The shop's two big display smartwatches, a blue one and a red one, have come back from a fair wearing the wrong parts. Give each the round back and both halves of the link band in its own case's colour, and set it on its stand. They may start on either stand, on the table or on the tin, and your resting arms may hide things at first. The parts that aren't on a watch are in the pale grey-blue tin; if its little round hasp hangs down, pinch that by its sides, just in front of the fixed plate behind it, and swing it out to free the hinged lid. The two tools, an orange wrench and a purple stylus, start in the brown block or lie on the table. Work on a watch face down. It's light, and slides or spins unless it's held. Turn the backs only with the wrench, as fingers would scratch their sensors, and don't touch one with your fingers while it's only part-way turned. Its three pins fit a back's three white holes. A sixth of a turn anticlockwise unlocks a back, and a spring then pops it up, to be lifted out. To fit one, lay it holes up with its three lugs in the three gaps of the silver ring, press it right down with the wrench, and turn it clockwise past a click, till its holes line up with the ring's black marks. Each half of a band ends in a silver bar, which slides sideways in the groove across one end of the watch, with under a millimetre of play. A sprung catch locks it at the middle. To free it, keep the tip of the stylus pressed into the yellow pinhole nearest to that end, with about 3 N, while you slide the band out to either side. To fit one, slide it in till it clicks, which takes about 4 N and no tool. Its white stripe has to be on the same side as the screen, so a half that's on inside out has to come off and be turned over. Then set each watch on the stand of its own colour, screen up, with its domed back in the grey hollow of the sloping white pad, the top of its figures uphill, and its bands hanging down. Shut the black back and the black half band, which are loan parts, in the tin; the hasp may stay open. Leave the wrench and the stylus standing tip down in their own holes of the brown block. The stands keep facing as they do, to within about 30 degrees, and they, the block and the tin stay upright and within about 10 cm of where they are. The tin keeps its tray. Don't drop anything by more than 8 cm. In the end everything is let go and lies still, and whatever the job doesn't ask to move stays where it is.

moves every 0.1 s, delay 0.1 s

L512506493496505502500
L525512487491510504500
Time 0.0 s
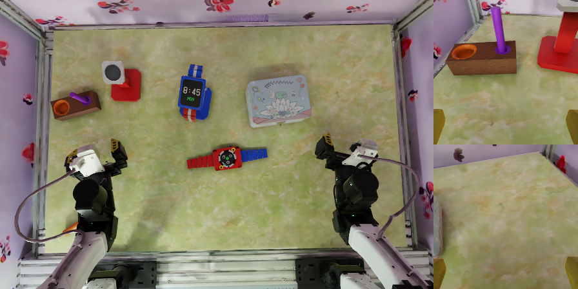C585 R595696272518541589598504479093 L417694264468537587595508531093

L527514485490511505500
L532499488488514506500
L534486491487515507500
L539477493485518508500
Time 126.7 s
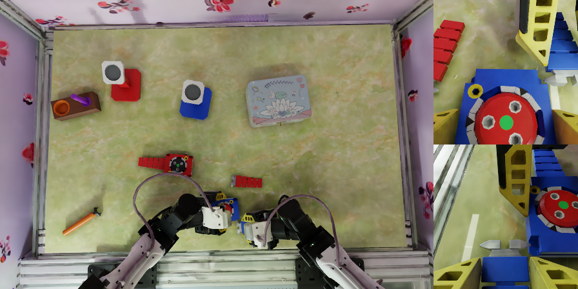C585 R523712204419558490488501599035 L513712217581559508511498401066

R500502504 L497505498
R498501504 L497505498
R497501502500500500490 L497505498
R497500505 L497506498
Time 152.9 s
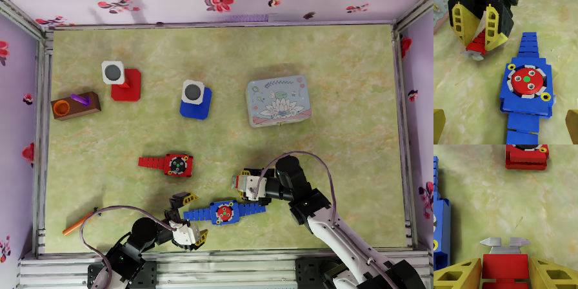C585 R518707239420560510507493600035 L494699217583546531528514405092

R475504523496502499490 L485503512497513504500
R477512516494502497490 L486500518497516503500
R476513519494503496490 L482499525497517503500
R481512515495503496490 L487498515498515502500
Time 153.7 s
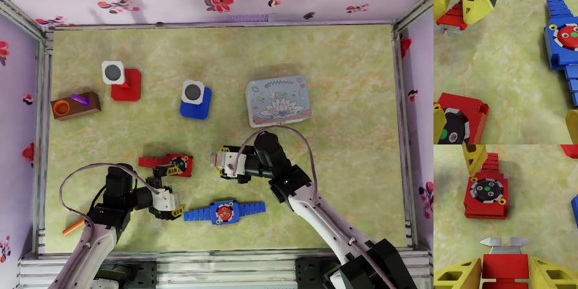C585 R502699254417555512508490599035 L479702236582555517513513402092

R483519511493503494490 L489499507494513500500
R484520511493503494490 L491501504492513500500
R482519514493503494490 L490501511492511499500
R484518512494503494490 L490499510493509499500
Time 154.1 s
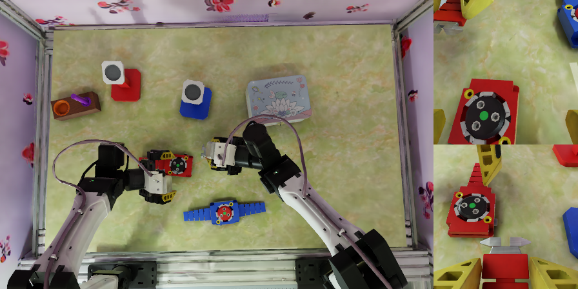C585 R496698260417555512508491599035 L474703244580559510502513401092

R489520507494503494490 L494498501492508499500
R492525502493502493490 L502501496492507498500
R493529499493502493490 L507504494492505498500
R494531498493502492490 L509506494492503498500
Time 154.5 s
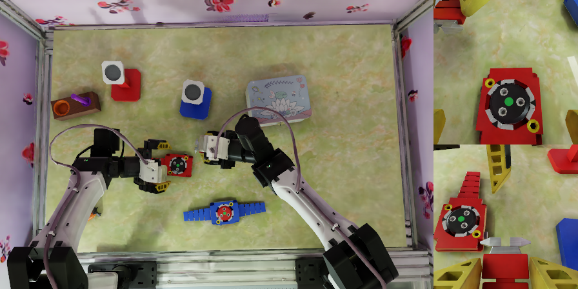C585 R492697263417555512509491599035 L471703250580560505496513401092

R495530498493502493490 L509505496492503498500
R495528499493501493490 L510504499493503498500
R495526499494501494490 L511504500494503498500
R495526499494501494490 L511505498494502498500
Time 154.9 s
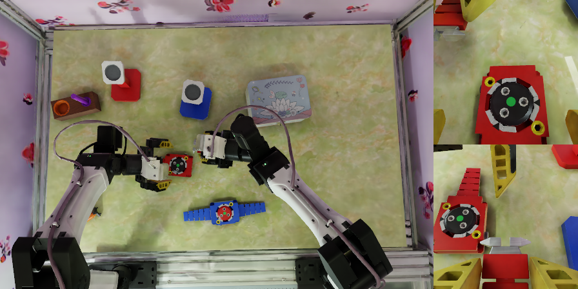C585 R491699263418557511509493599035 L472705251580560503495511401092

R496526497494501494490 L509504498494502498500
R496525497495501494490 L508502498495501498500
R498524496495501494490 L506500499495501498500
R498523497495501494490 L506499498495501498500
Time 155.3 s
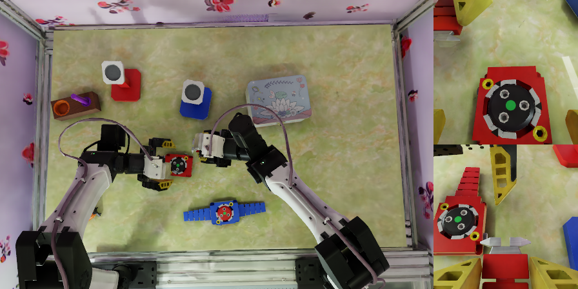C585 R490700263419557510508494600035 L473707250580560501494510401092

R498523497495502494490 L506499499496501498500
R498523498496502494490 L506499498495501498500
R500521497496501495490 L505500496495501498500
R501514498497501496490 L504499495495500498500
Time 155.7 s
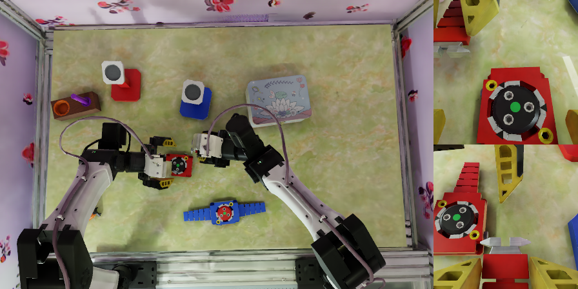C585 R489703263420560509508496600035 L473707251580560500493510401092

R501505500 L503498494496500498500
R500499502 L502498496497500499500
R499497502 L501498497
R499498500
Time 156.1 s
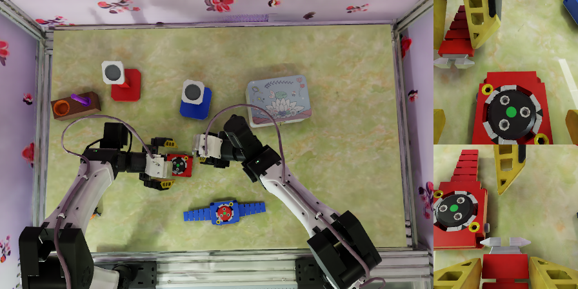C585 R490706262422562509509498600035 L474707250581559498493507400092

hold
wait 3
R499500499 L500503501500500500500
R497501499500499501490 L501507500499500500500
R496503498 L501510499498501500500
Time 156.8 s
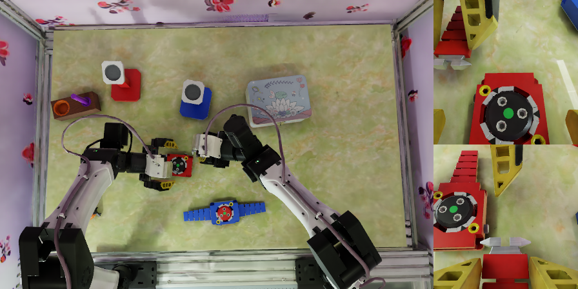C585 R489706262422562509509498600035 L474707250581558498493506400092

R496504498499499502490 L501512499497501500500
R495505499 L501512499
R495506499499498502490 L501510499498501500500
R495503500500498503490 L501507499
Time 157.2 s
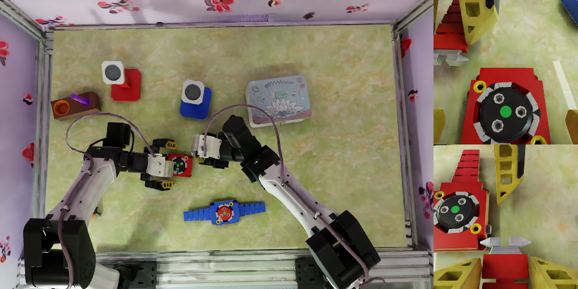C585 R489707262422563508509499600035 L474710249581558495493502400092

R495500500501498503490 L501507500
R495497501502498503490 L501508500500501500500
R495496501502498504490 L501509500499501500500
R495496501502498503490 L501510501
